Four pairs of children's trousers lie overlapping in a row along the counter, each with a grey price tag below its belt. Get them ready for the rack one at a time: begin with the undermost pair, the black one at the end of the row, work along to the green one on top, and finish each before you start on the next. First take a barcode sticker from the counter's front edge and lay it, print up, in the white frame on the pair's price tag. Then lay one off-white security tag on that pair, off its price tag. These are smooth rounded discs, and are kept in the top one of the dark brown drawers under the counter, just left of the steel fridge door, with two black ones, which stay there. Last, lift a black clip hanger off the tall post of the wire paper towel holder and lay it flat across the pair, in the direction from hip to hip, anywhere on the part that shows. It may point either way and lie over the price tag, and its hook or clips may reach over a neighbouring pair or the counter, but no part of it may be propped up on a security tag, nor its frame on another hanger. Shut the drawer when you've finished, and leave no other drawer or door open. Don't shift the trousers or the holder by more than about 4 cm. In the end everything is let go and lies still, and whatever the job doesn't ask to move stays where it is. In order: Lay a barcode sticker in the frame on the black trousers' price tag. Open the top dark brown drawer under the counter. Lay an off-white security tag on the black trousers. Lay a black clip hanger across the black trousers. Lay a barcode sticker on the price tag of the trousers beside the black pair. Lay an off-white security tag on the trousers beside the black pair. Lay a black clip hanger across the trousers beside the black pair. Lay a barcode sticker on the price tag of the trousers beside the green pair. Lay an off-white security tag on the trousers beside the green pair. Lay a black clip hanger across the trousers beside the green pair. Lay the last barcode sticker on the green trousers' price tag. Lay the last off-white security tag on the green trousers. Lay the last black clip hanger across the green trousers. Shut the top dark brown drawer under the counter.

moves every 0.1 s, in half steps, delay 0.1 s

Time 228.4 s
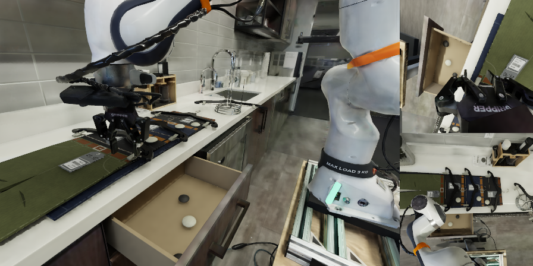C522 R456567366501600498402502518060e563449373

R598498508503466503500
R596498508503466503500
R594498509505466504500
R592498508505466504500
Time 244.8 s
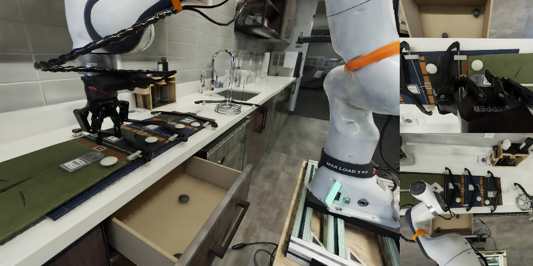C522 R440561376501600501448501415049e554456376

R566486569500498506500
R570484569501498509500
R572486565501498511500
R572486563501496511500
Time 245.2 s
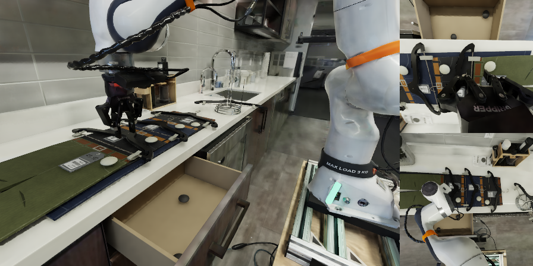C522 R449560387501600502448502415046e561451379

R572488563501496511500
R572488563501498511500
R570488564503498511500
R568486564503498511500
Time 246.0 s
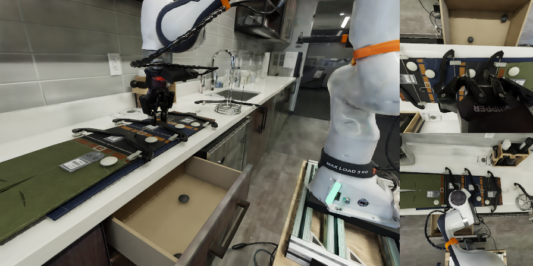C522 R469558408496600503449500414046e578442382

R563484566505498512500
R563484566505498512500
R563484566505498510500
R562484568505496510500
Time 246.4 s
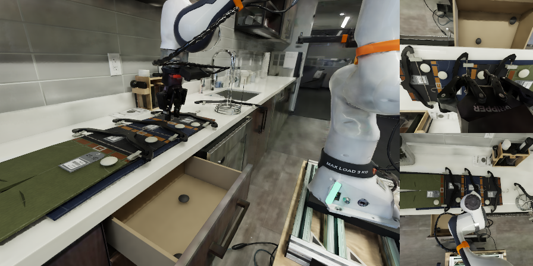C522 R479557418494600503450500413046e586440383

R562484568505496510500
R562484570505496512500
R560484569505496512500
R560484569507496511500
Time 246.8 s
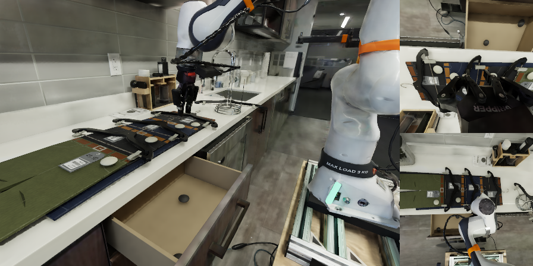C522 R489556429492600504451500413046e593438384

R560484569507498511500
R558484569507498511500
R558484569507498511500
R559482571507496511500
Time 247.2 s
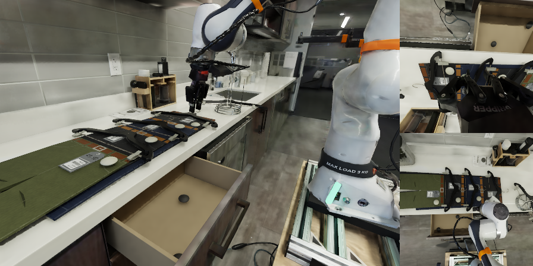C522 R499555439490599505451499413046e599437384

R559482573507496511500
R559482573507496511500
R557482573507496511500
R557482573507498511500
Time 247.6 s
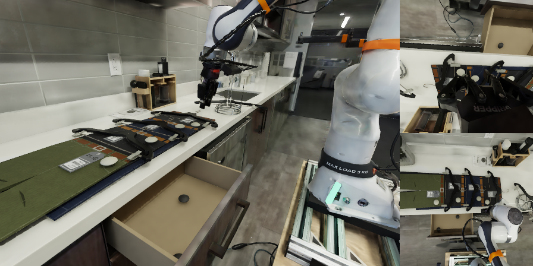C522 R509553450487599506452499412046e605437384

R556482575507498511500
R556482575507498511500
R556482575507498511500
R554482574507498511500
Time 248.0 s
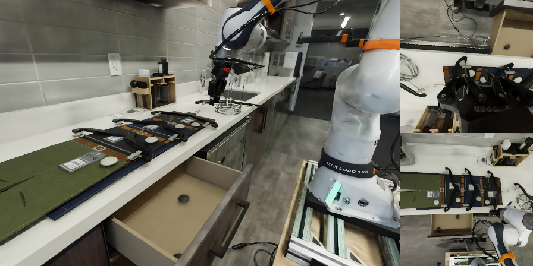C522 R519552460485599507453499412046e609437384

R554484574507498511500
R552484573505498510500
R552482575505498510500
R549482577505498510500
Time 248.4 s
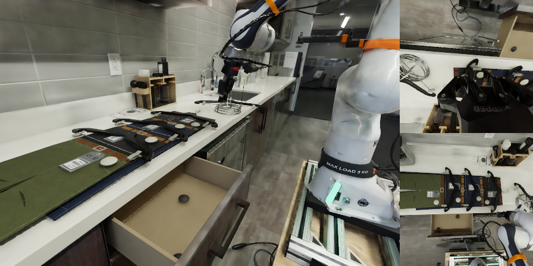C522 R530551471483598508454500411046e612437385

R548478580506498513500
R547476584506500513500
R545476588507500511500
R545476590507500511500
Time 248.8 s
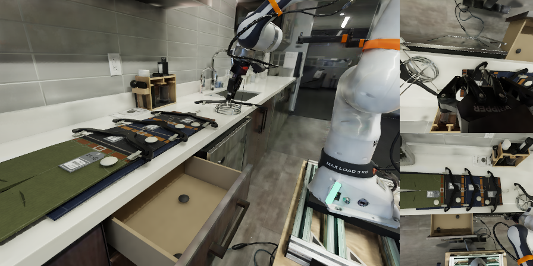C522 R540550480480598509456499410046e614437385

R544480594508500509500
R545482596506500506500
R546486601506500506500
R545488603505500504500
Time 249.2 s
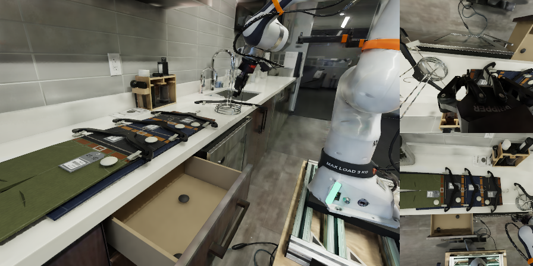C522 R548548490475596510456498410046e615437387

R546488605505500504500
R544490604
R544490606506498502500
R541490608
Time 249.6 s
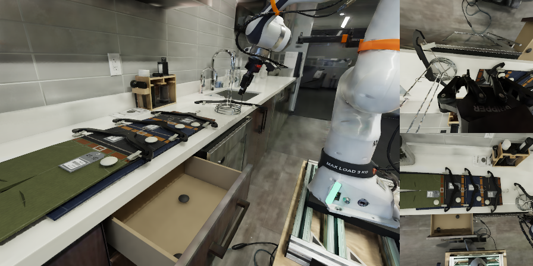C522 R557548502472595511456498410046e610438391

R543490610506498502500
R541492614
R541492616504498501500
R540494618
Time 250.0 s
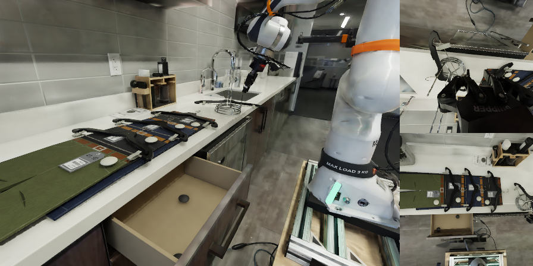C522 R564547513469594512457498410046e602439397

R540496618506498500500
R538498619506498500500
R538500619506498500500
R521502593
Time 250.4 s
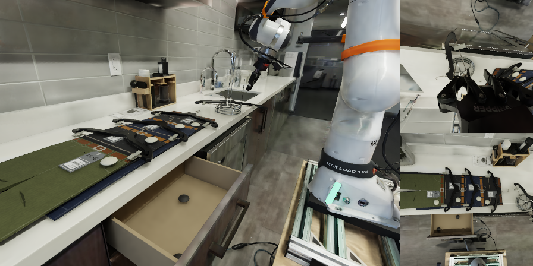C522 R571546526468594513458498409046e593443405

R518502588
R512502581504498501500
R512498580
R508498566
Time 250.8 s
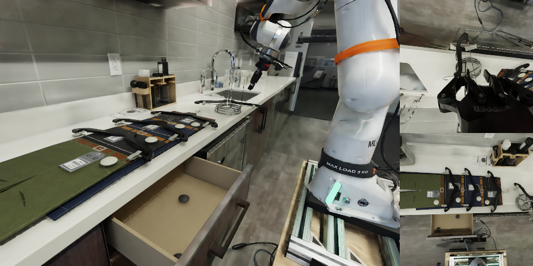C522 R576547535467594514458499409046e588448412

R506500561
R501500555
R499498554
R501498551
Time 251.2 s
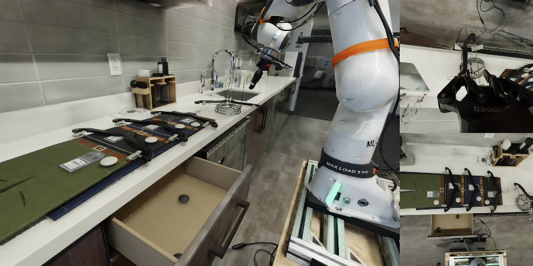C522 R578547540467594514458499409046e587451417

R499500548503498503500
R500500546
R501500544
R501500544
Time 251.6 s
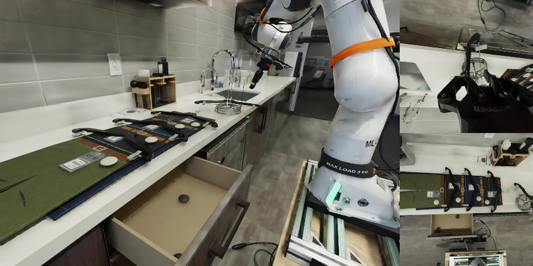C522 R580547544467593513459498409046e586453420

R496500539
R492500533
R489500528
R488500525
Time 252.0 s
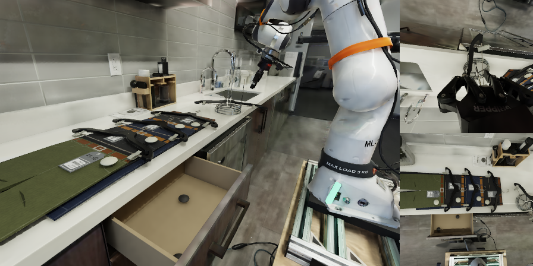C522 R581547546467593514459499409046e586454422

R491500520
R496500513
R499500508
hold
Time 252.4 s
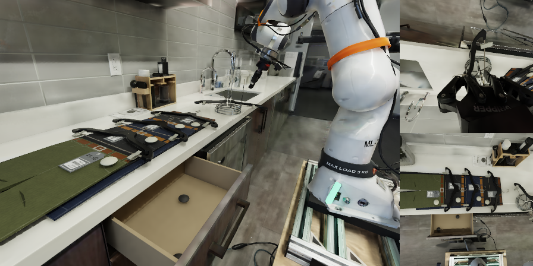C522 R580547549466593514459499409046e586456424

hold
hold
hold
R499498496
R499498496
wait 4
R499524496498496493500
R500548494495494484500
R502572492491492476500
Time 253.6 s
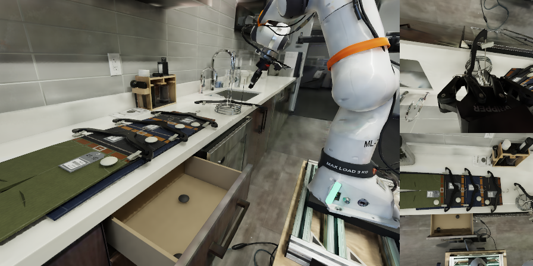C522 R579547549466593514460499408046e585457424

R508588494489490469500
R511594499489490467500
R512592508491492468500
R513588512496496473500
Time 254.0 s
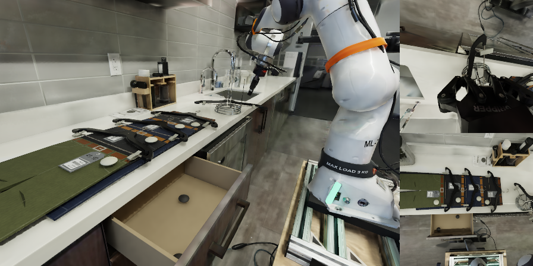C522 R579558546474596507465497406046e582460427

R512586516500498481500
R514568517502500486500
R513552519504500489500
R513530519504502493500
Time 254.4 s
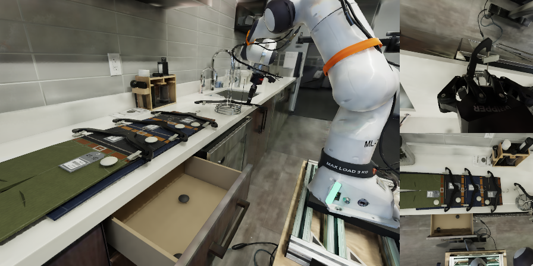C522 R579570546481598504467497406046e579465431

R511514518504502495500
R509506518506502495500
R507502517506500495500
R505504516506500495500
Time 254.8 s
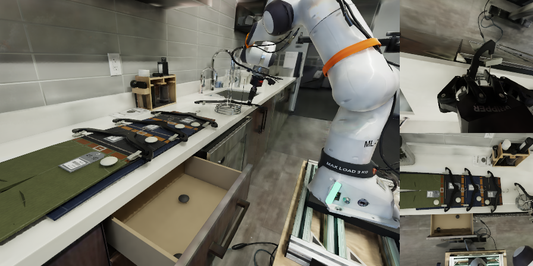C522 R580573546482598504466497406046e578467432

R505504516506500495500
R505504512503500497460
R506504508501500496460
R505504506501500498462
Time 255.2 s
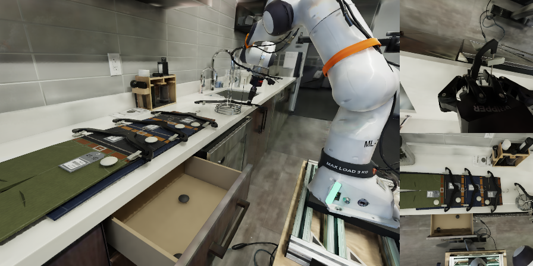C522 R580573547482598506466499406038e578467432

R505502504501500498471
R502502501499500497479
R501502498499500497481
R501502498499500497481
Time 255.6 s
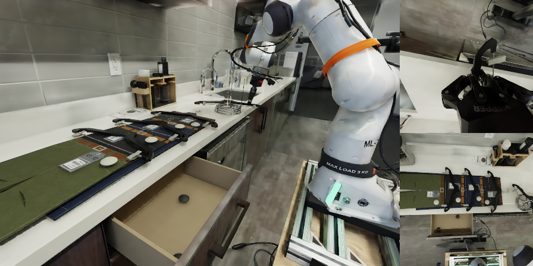C522 R580573548483598506466500406023e578467432

R501502498498500499481
hold
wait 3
R501464496
R501428496
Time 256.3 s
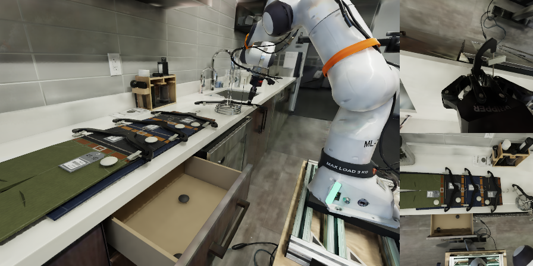C522 R580573548484598506467500406023e578467432

R499390497
R497362495
R494384492
R494418487
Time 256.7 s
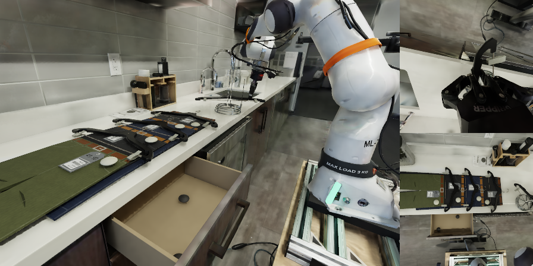C522 R581562550486599506467500406023e579465431

R495456484
R495480484
R495486484
R496486486
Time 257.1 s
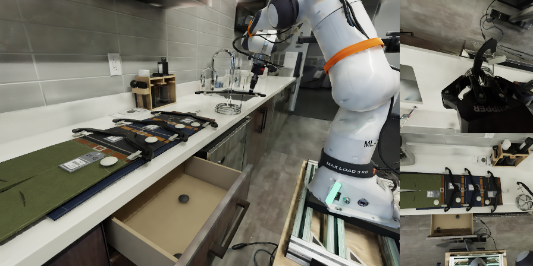C522 R581556550484599506467500406023e581462429

R495486488
R497488491
R497492491
R498498493
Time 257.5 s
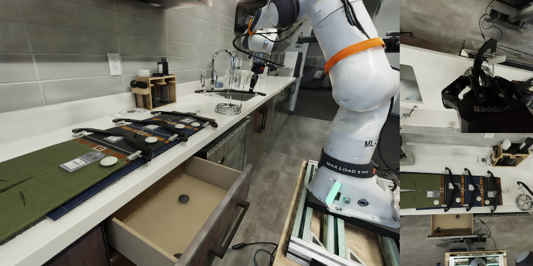C522 R580554549484599505466500406023e581462428

R499502496
hold
hold
R501502504
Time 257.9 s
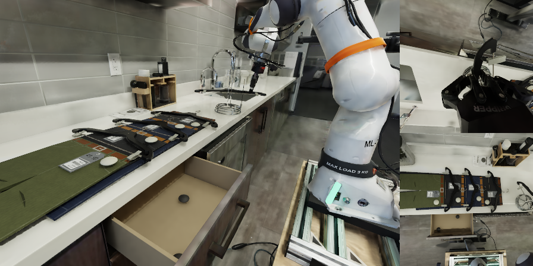C522 R580554547483598505466499406023e581461427

R500500506
R500500506
R500500506
R500500506
R500500506
R500452506
R500404506504500499490
R501360504
R499334497
